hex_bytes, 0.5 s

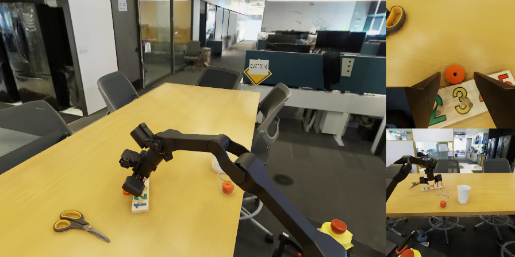R -203 521 646, -58 80 12, 10 -7 99, 53. Camera 559, 1 42 91, 100 -3 0

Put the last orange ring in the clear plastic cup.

7DD7F3865800800800637
